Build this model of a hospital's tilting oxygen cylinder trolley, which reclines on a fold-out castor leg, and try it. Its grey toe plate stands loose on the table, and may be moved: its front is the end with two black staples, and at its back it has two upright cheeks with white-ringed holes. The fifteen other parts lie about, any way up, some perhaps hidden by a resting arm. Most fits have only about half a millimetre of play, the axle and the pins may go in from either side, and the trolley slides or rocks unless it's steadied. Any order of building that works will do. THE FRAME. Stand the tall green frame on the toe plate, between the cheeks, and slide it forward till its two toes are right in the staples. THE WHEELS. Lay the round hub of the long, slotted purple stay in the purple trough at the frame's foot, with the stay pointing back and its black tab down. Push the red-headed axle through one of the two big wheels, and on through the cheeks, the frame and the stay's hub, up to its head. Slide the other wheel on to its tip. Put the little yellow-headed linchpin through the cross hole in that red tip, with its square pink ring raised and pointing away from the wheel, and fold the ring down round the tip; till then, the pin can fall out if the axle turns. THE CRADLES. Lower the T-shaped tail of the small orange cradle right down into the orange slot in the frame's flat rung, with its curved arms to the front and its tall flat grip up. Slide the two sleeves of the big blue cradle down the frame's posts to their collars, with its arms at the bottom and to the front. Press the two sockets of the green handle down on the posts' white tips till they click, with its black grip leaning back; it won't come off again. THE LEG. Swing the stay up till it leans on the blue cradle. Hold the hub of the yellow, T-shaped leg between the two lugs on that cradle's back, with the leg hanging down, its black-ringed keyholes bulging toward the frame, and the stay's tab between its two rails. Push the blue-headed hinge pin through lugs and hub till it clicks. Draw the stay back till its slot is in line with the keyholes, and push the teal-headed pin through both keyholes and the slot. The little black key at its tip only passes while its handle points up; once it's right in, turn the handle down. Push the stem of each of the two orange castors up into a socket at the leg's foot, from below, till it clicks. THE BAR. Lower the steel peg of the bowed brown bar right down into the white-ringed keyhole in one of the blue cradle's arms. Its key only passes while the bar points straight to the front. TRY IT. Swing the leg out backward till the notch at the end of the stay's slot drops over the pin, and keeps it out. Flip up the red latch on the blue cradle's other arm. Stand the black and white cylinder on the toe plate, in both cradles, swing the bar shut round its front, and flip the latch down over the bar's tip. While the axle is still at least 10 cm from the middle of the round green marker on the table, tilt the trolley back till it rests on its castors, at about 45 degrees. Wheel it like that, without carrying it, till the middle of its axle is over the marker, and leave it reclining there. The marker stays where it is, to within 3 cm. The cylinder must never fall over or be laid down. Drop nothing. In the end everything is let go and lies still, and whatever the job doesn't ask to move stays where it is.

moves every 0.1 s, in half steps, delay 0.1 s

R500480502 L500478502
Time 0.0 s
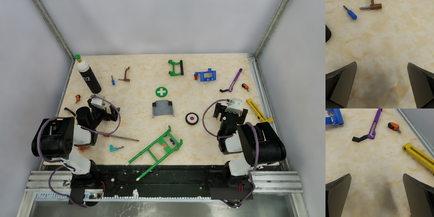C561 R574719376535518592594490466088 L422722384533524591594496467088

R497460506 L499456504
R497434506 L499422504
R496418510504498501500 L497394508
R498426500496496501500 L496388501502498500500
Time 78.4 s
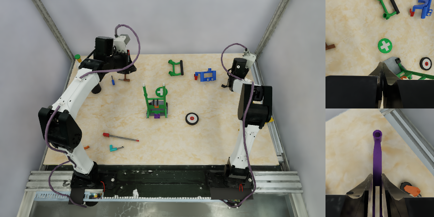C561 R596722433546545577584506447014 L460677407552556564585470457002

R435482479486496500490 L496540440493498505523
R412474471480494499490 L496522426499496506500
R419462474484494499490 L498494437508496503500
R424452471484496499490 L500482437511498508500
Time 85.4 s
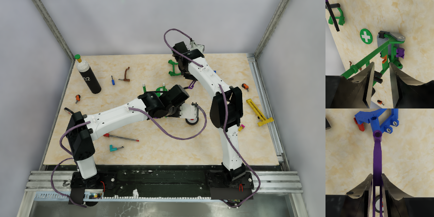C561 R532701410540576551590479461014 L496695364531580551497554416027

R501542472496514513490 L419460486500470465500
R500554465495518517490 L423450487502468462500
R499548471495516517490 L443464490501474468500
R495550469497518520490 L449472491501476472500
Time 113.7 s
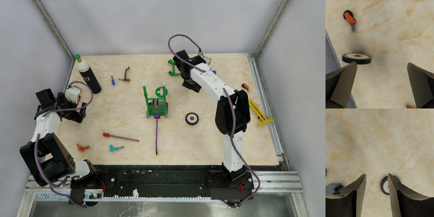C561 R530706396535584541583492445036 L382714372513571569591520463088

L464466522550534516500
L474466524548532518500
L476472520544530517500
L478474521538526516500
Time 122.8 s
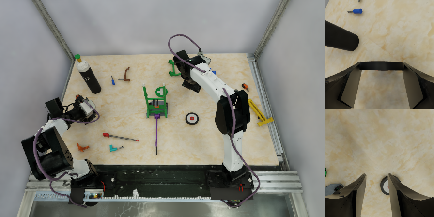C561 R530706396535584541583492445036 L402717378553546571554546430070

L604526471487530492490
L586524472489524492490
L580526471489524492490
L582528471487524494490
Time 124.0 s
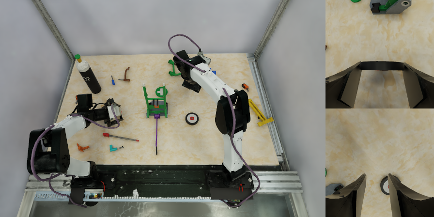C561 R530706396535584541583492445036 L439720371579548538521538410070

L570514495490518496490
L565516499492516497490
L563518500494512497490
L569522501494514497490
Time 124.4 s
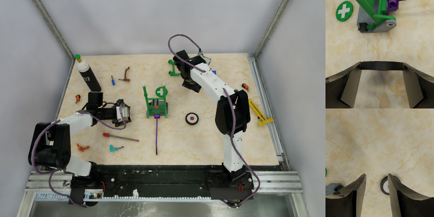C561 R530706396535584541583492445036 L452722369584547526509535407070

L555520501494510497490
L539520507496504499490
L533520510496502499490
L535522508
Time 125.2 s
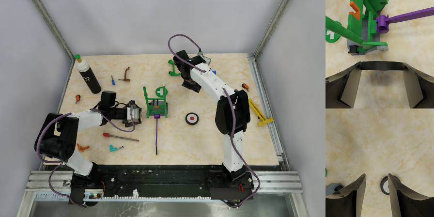C561 R530706396535584541583492445036 L463724368587546517501534406070

L519524505
L519522505496498501490
L513522504
L510520504495496503490
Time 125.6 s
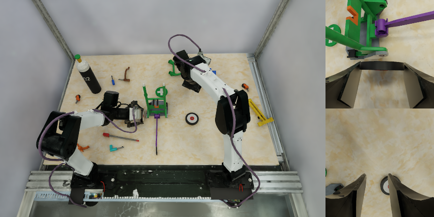C561 R530706396535584541583492445036 L466726368587546516500534406070

L507516505
L505514505
L503514505
L503514505
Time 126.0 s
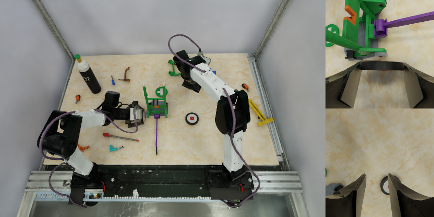C561 R530706396535584541583492445036 L466726368587546517500533406070

L504512503
L502510502
L500504502
hold
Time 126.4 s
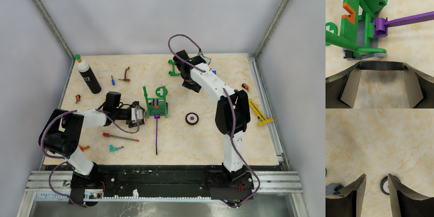C561 R530706396535584541583492445036 L467728369586547517501532405070

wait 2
L504502501
L510502500500502498490
L512504502
L512508500
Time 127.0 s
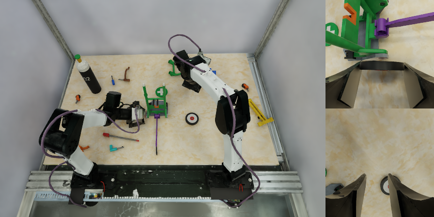C561 R530706396535584541583492445036 L467728369587547517501533406070

L508508499
L505508497
L501508494
L499508494
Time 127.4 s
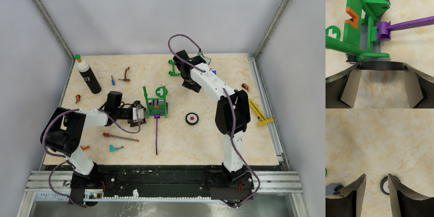C561 R530706396535584541583492445036 L469728370587546518501534406070

L499508492
L499508494
L499508494
L499508494
L499508494
L499508492
L499506492
L499506494
L499506494
L499508492
L499508492
L499508492
L497508491
L497508493
L497508493
L497508491
L497508493
L497506493
L497508493
L497508493
L499506494
L499506494
L499506494
L499506496
L499504496
L499504496
L499504496
L499504496
L499504496
L499504496
L499504496
L499504496
L499504496
L499504496500500502519
L499504496500500502519
L499504496500500500517
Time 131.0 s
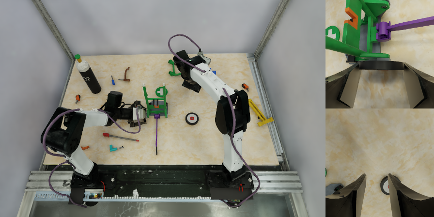C561 R530706396535584541583492445036 L469729368587547516500532405086

L500500500500500500500
hold
hold
hold
L492496501500500500460
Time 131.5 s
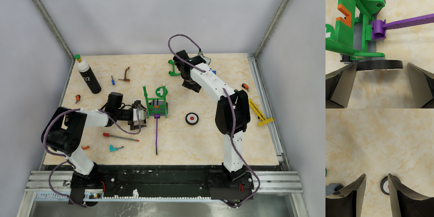C561 R530706396535584541583492445036 L469729368587547516501532405087

L484492499500500502460
L471484501501500504460
L461474506503500505461
L444466497499502508461
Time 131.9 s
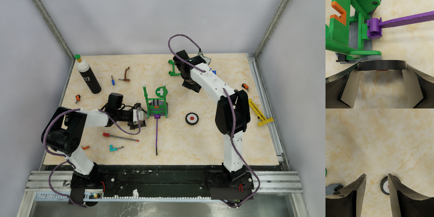C561 R530706396535584541583492445036 L468730366587548513499528404070

L432458493498502510461
L428452484498504514490
L431444478499506516490
L436440471501510518490
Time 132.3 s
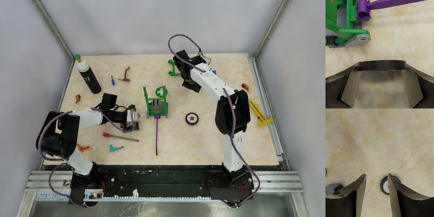C561 R530706396535584541583492445036 L457731359583556506497515401070

L440434474505512519490
L441428474507514517490
L443428476509514518490
L457436491512512512490
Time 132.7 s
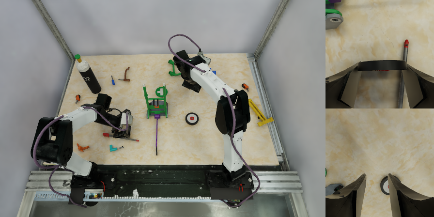C561 R530706396535584541583492445036 L450728350576564496492504400070

L462446496514510511490
L469454503515510509490
L470456509519508507490
L475456518522508504490
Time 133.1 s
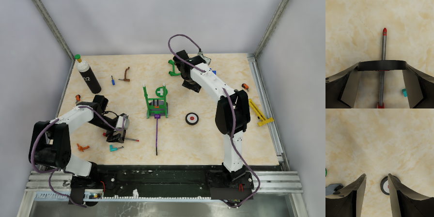C561 R530706396535584541583492445036 L444727341571570486487494401070

L483456532526506500490
L487460538527504498490
L491466541529504499490
L491468543529502499490
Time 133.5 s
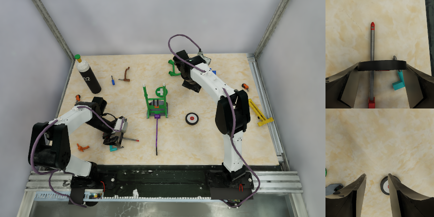C561 R530706396535584541583492445036 L441726337567571481484490402070

L491472541527502498490
L491474539527502498490
L492476537525502498490
L494476537525502498490
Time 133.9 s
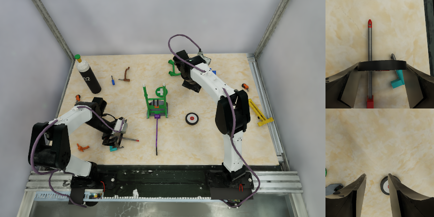C561 R530706396535584541583492445036 L440727337566573480482490402070

L495474540525500496490
L497474540525500496490
L497474540525500494490
L497474540525500494490
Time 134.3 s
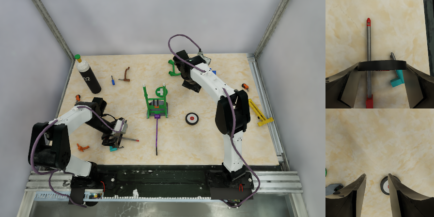C561 R530706396535584541583492445036 L440727336565573480482489402070

L499474540525500494490
L500474538523500494490
L503478533519500495490
L503484529515500496490
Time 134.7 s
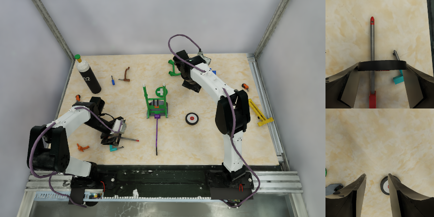C561 R530706396535584541583492445036 L439725338566574485482496402070

L506490523509500497490
L506494515507500497490
L505496509
L504500503
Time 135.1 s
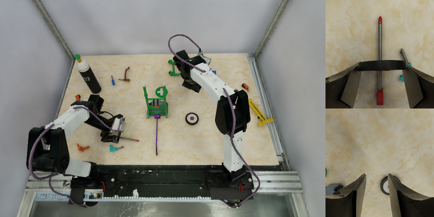C561 R530706396535584541583492445036 L439724341566574488482501402070

hold
L504500499
L503500496
L503500496
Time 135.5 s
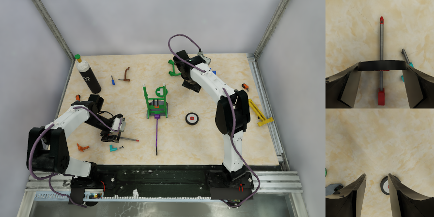C561 R530706396535584541583492445036 L439724342566574489482501402070

hold
hold
hold
hold
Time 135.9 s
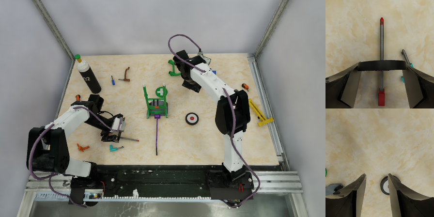C561 R530706396535584541583492445036 L439724342567574489482502402070

hold
L502518498
L506530499
L506536499
L505544493
L506542489494498501490
L506538489494498501490
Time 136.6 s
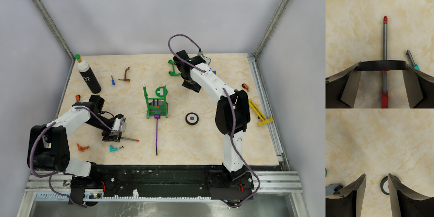C561 R530706396535584541583492445036 L440727343567574491482504402070

L506534489494498501490
L506532489494498501490
L505536485491498503490
L503540482491498505490
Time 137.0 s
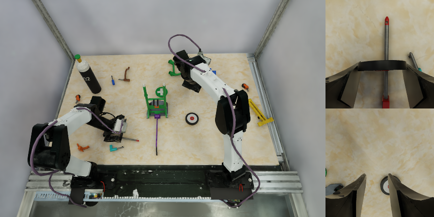C561 R530706396535584541583492445036 L441728344569572492482506402070

L499540480489498506490
L494538477488498508490
L490538474486500510490
L489536470486500512490
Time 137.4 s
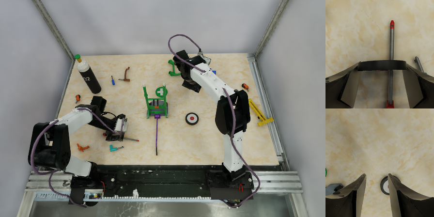C561 R530706396535584541583492445036 L443729346570571494483508402070

L487536469486500512490
L487534467486500512490
L485534467484500512490
L484532465484500513490
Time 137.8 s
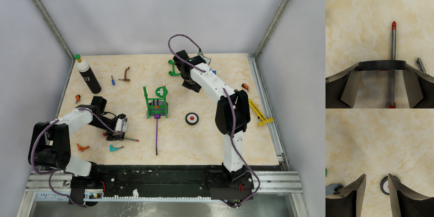C561 R530706396535584541583492445036 L443729347571570495483510402070

L482532464482498513490
L482530463481500515490
L482530463481500515490
L480530462483500515490
L480530462483500515490
L500500500500500500490
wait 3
L496488499
L494474501
L492460501
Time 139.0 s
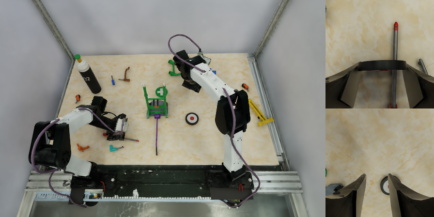C561 R530706396535584541583492445036 L444730347572570494483510402070

L491448503
L490438511
L489430518510500500490
L489442518512500498490
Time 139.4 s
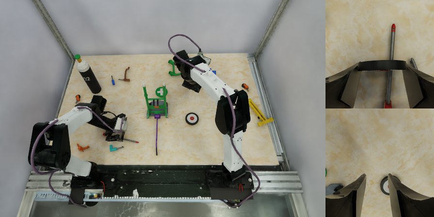C561 R530706396535584541583492445036 L443725345571570491483505402070

L491456515511500498490
L494470513510500500490
L497472516510500500490
L497472520512500498490
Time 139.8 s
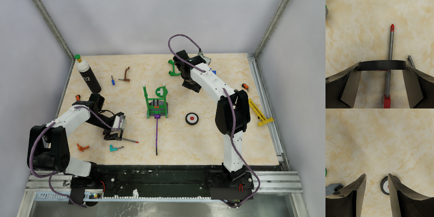C561 R530706396535584541583492445036 L442723344571570491483504402070

L497472520512500498490
L497476520511500498490
L500482514508500499490
L501492506
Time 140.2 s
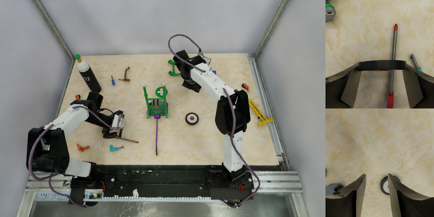C561 R530706396535584541583492445036 L442720347571570495483509402070

hold
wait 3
L495506491495500503490
L490508486493500507490
L487512482490500509490
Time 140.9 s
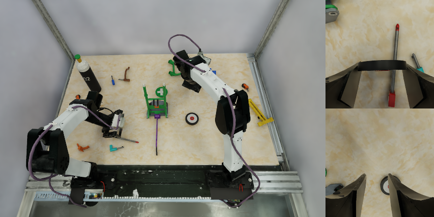C561 R530706396535584541583492445036 L442720346571570494483509402070

L489512482492500509490
L488514484493500507490
L491516482493500507490
L491520480491500507490
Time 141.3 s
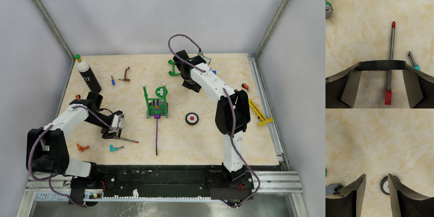C561 R530706396535584541583492445036 L441720345569572493483506402070

L491524478490500509490
L492524476491500507490
L494522477489500506490
L495520479489500504490
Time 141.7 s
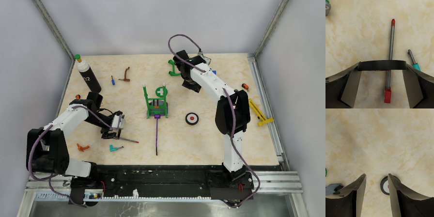C561 R530706396535584541583492445036 L440721345568573493483506402070

L495520479489500504490
L497520479489500502490
L497520479489500502490
L497518479491500503490
L498514486491500503490
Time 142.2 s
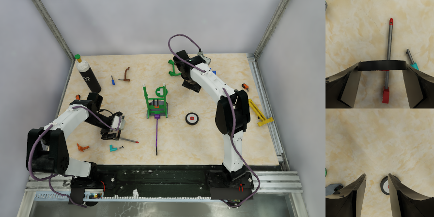C561 R530706396535584541583492445036 L439722344567573491483504402070

L499508492
L500504498
hold
hold
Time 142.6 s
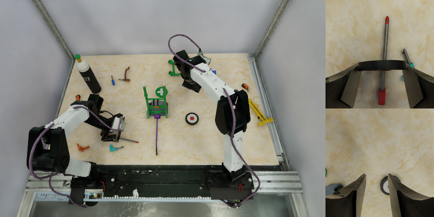C561 R530706396535584541583492445036 L439724342567574489483501401070

hold
L503514494502504500490
L506526491502508500490
L506534489502510500490
L506532499504510499490
L504528511509508497490
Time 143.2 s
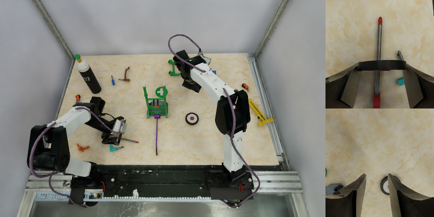C561 R530706396535584541583492445036 L440728339566574484480497402070

L506524515512506498490
L506522513512506498490
L506526511511506498490
L506532511510506500490
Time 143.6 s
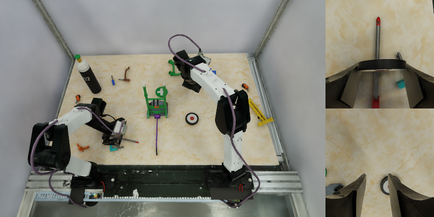C561 R530706396535584541583492445036 L440729339567573484480497402070

L504536511510506500490
L502534512510504502490
L496532513510504504490
L491528515511504508490
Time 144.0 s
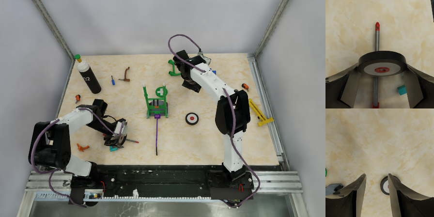C561 R530706396535584541583492445036 L442730338569570483479497402070

L487526516511502508490
L487526518511502510490
L485524518511502510490
L485524518511502510490
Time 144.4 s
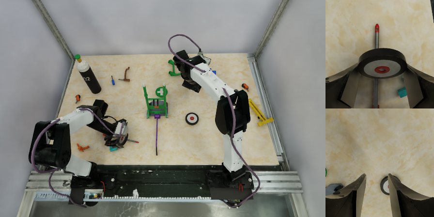C561 R530706396535584541583492445036 L443730338570570483478498402070

L485524518511502510490
L485524518511502510490
L485524518511502510490
L485524518511502510490
L485524518511502510490
L485524518511502510490
L487518514509502508490
L490512509505500505490
L488518512507502507490
L485522516511502510490
L483526519512502510490
L483524519511502510490
L483524519511502510490
L485524518510502512490
L483524517510502512490
L483524517512502512490
L483524519512502510490
L485522518511502510490
L483522517511502510490
L483522517511502510490
L483522517510502512490
L483522517510502512490
L483522517510502512490
L483520517510502512490
L490510509505502505490
L500500500500500500490
L500486500
L498474500
L499460504
L499448504
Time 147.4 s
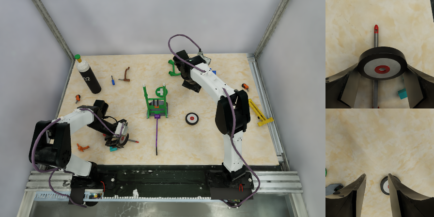C561 R530706396535584541583492445036 L443731337570570482478497402070

L502434511
L504428511505498497490
L505442507
L506458503
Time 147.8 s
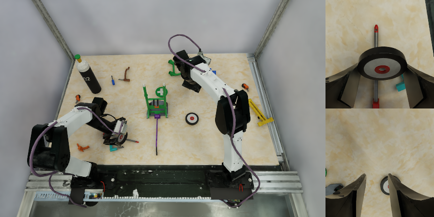C561 R530706396535584541583492445036 L442725338568571483478497402070

L506470501
L505472505
L507472507505498495490
L507472509505498495490
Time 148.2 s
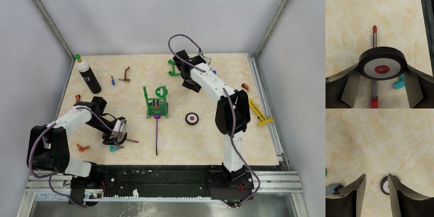C561 R530706396535584541583492445036 L442724337568571482478496403070

L507476509505498495490
L507482507503500494490
L508490501
L506496499
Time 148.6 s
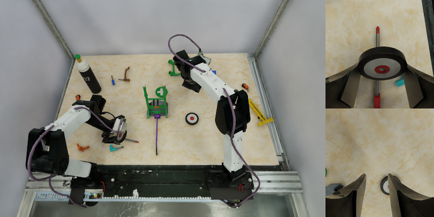C561 R530706396535584541583492445036 L442721338568571483478498402070

L506498499
L506498501
L506498501
L504500503
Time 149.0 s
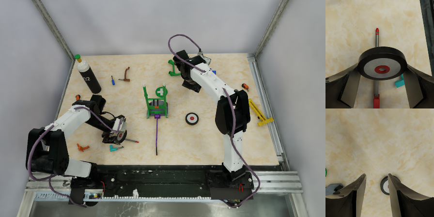C561 R530706396535584541583492445036 L443721338569570483478498402070

hold
hold
hold
hold
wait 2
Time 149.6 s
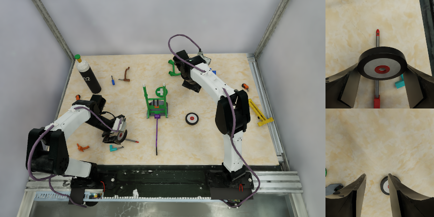C561 R530706396535584541583492445036 L443720338570570483478498402070

hold
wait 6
L495494507507500505490
L491488515512502512490
L491488515512502512490
